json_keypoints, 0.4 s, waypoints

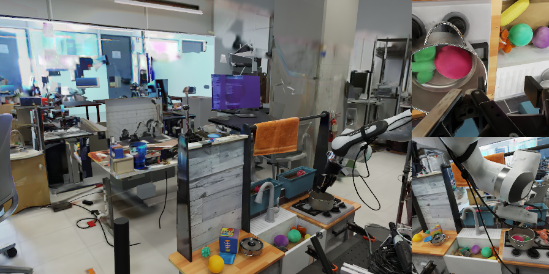R 642 -337 260, 25 26 -93, -8 96 25, 53. Camera -146 912 860, 80 -55 -23, -57 -82 0
{"arm": {"points": [612.9, -368.6, 372.2, 645.5, -372.2, 251.2, 639.5, -301.8, 269.5]}}

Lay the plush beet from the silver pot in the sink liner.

{"arm": {"points": [625.5, -420.0, 361.6, 663.7, -420.5, 242.0, 651.8, -350.4, 260.5]}}
